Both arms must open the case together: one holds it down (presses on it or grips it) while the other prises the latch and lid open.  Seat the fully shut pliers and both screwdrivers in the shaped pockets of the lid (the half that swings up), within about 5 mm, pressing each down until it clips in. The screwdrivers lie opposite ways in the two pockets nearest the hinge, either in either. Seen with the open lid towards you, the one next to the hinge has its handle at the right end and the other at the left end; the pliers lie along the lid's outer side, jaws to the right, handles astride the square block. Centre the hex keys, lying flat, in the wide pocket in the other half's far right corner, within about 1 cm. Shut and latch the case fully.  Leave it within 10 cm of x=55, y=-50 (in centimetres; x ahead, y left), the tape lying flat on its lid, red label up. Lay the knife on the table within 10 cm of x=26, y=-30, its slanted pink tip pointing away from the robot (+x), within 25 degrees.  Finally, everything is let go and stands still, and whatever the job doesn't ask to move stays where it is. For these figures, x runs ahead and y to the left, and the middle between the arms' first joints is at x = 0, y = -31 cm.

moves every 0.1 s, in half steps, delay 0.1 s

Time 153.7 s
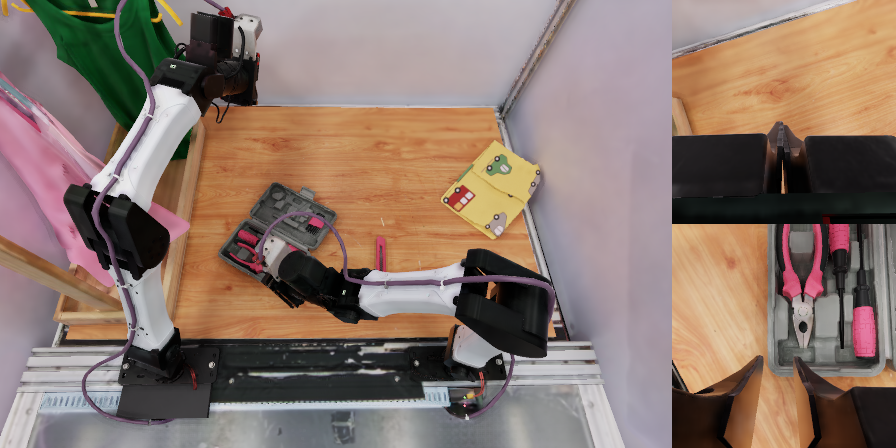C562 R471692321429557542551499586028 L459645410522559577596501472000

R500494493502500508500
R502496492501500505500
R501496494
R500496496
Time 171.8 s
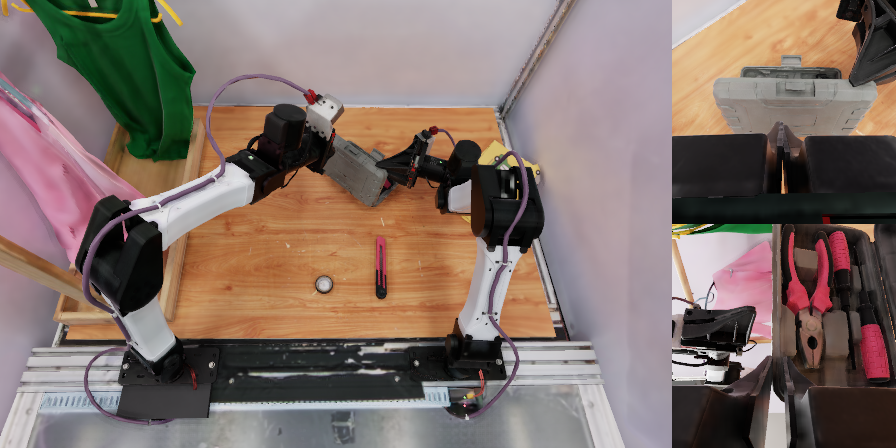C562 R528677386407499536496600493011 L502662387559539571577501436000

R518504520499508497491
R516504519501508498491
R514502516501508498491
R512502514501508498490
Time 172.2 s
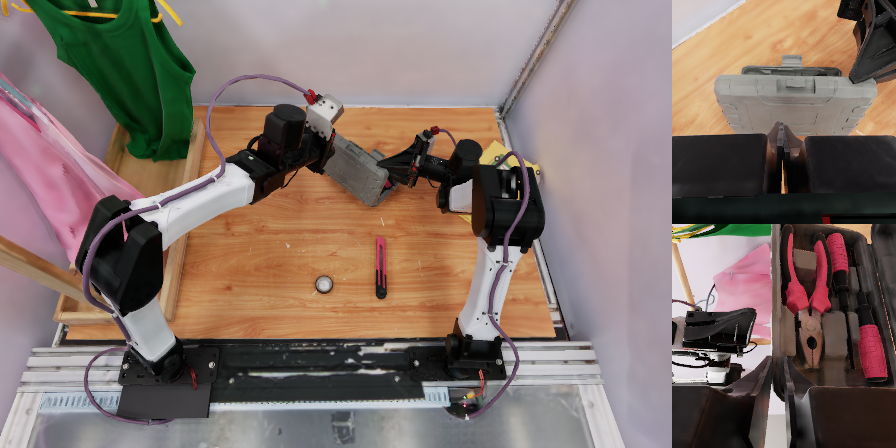C562 R529677387407500536496600492011 L502663387559539571577501436000

R511502513501506498490
R509502512503506499490
R507502511503506499490
R505500510503506499490
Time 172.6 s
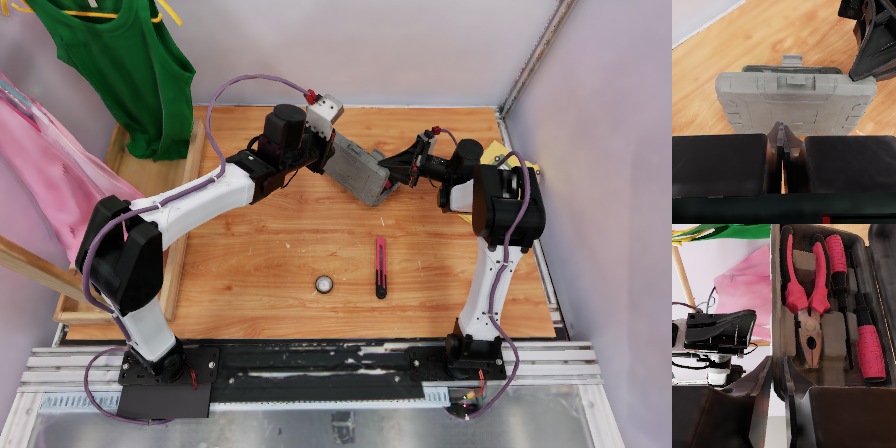C562 R530677388407500537496600491011 L502663387559539571577501436000

R505500508
R505500508
R505500508
R505500508 L511518509495494504500
R503500507 L522538518491486506500
R501500505 L531558526488480509500
R500500504 L541572529485476510500
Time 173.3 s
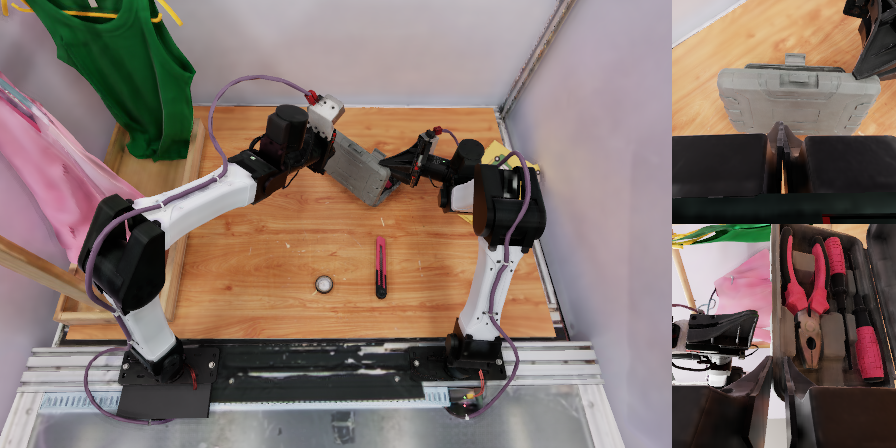C562 R531677388408500538496600491011 L503664388556540572578501438000

R500498504 L536566529485476510500
R500498504 L528550531489478507500
L522528532492484505500
L519516530496488502500
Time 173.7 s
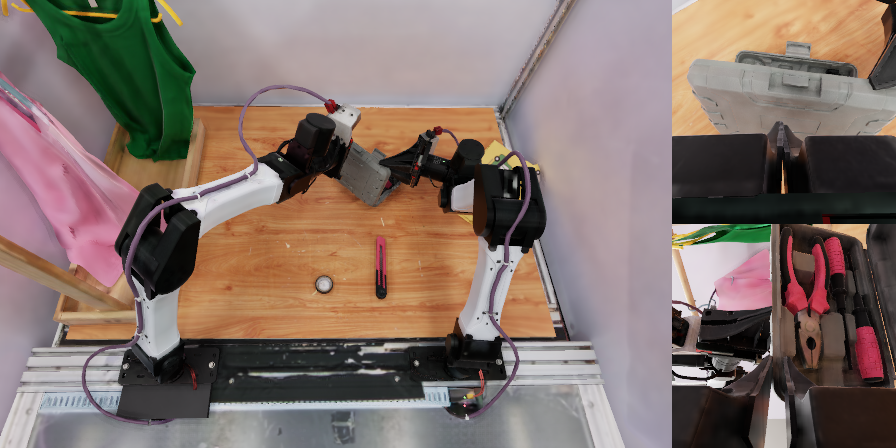C562 R531677388408500538496600491011 L509675391548548574583501445000

R500498504503502499514 L513508522497492501500
R500500504503502499514 L509506512
R499498502503500499513 L507506504
R489488487502490501500 L507504504
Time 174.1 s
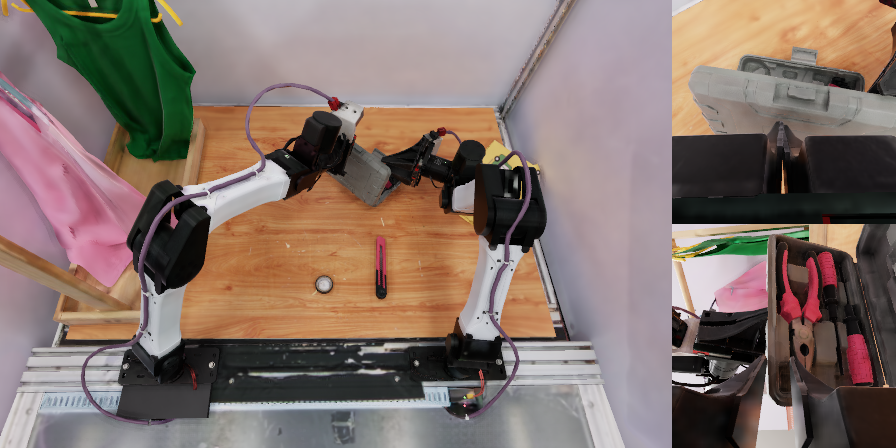C562 R533680391410501544496599490023 L510676394545548575585501448000

R483476478506486501500 L507504504
R485474479506486501500 L507504504
R488476481506488501500 L508504502
R499482495506488501500 L504504500
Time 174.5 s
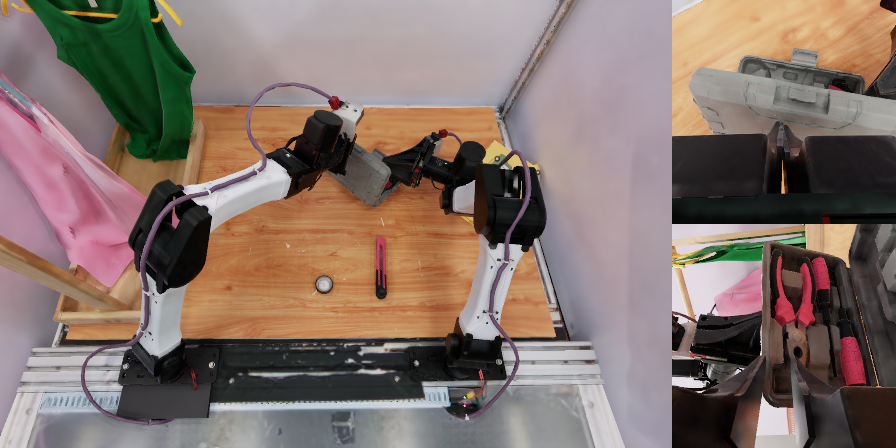C562 R533681391411501545497599490023 L510676395545548575586501448000

R510490511504492500500 L503504499
R522498525504494500500
R532512536
R527532526493506489477
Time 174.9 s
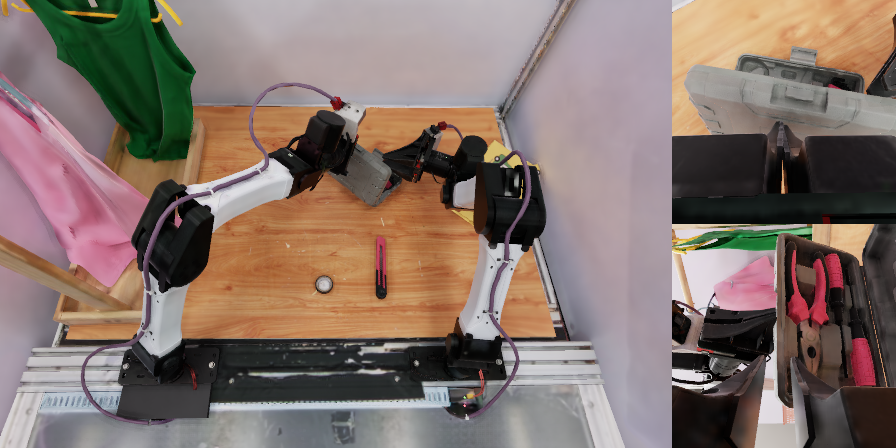C562 R533677392409499541497600495023 L511677395545549575586501448000

R525544513487514478477
R518544501486520468485 L502498504
R514532497492524460500 L505500508
R512534491492526455500 L508500510
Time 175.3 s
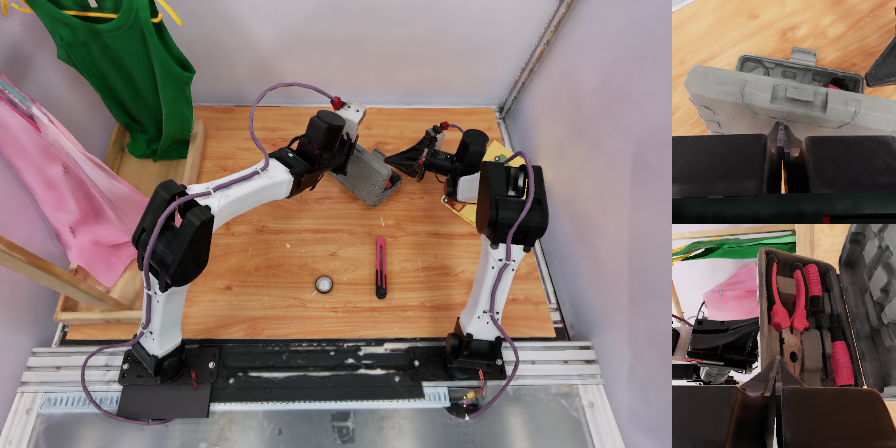C562 R535681395410508543505600492000 L511676395545549575586501449000

R513548487489526453500 L508504510
R513564482482528452500 L508504510
R510570480481526454500 L506504509
R505560480482520464500 L505504508
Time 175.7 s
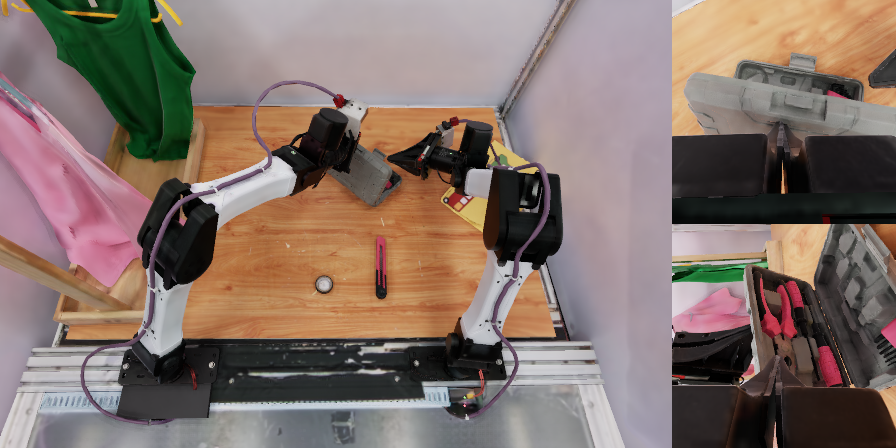C562 R538681395418522553521597492000 L513677396545549575586501449000

R505550480487518464500 L504504505
R509546482489518465500 L503504507
R510540480489516468500 L504504505
R508530484493512477500 L505506508
